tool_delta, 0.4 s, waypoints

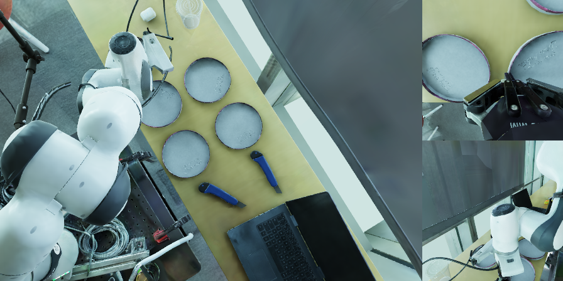R -234 1140 364, -2 100 1, 51 2 -86, 3. Camera 1185, 0 99 14, 100 0 0

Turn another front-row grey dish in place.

R544512501498503563497
